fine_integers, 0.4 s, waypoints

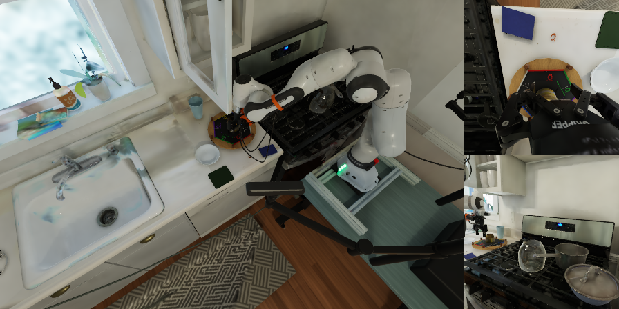R 427 -478 105, 1 -1 -100, 100 2 1, 88. Camera 867 132 1056, -28 -44 -85, -84 54 0
42661,-47795,10514,21926,22337,40,8780

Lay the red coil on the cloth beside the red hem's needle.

42101,-47017,11144,22233,22321,-37,8780
